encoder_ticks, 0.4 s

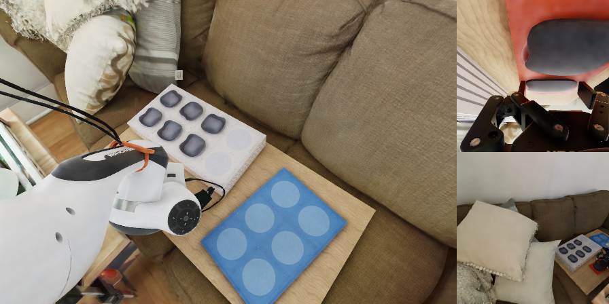R joints -83 75 25 -124 -14 153 -143, 273 -98 208, 1 72 -70, -100 0 -1, 78. Camera 278 -518 880, 30 42 -86, 70 -71 -11
1103,2902,2331,637,1890,3784,425,78

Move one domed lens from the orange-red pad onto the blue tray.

1116,2858,2328,584,1888,3830,451,88
